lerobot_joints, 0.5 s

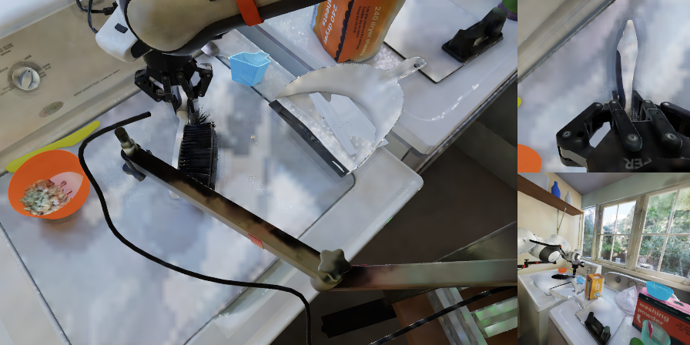R joints 37 61 23 -56 -18 111 -115, 586 -491 21, -1 9 -100, -99 17 3, 23. Camera 566 -62 533, -13 -44 -89, -96 28 0
{"j1.pos": 36.6, "j2.pos": 61.2, "j3.pos": 22.8, "j4.pos": -56.0, "j5.pos": -18.1, "j6.pos": 110.7, "j7.pos": -115.0, "grip.pos": 27}

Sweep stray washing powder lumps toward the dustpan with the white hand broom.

{"j1.pos": 36.8, "j2.pos": 61.1, "j3.pos": 22.6, "j4.pos": -56.5, "j5.pos": -19.0, "j6.pos": 112.7, "j7.pos": -115.0, "grip.pos": 0}
